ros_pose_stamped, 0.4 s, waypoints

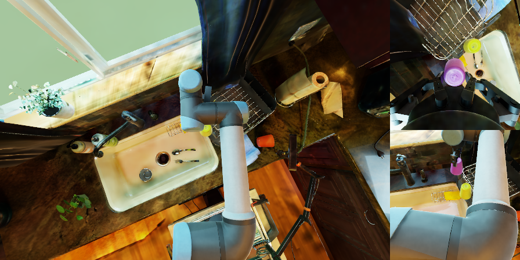R 679 -117 247, 0 0 -100, -86 50 0, 56. Camera 462 -41 1032, 13 -5 -99, -40 -92 0
pose: {position: {x: 0.6790, y: -0.1167, z: 0.2466}, orientation: {x: -0.499, y: 0.867, z: 0.000, w: 0.002}}
gripper: {position: 0.0560}

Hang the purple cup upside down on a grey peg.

pose: {position: {x: 0.6801, y: -0.1183, z: 0.2000}, orientation: {x: -0.501, y: 0.865, z: 0.005, w: 0.011}}
gripper: {position: 0.0162}
